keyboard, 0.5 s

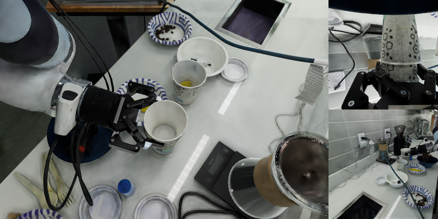R 6 412 172, 95 26 -19, 20 -4 98, 82. Camera 540, 0 89 46, 100 0 0

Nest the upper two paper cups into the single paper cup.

> z6
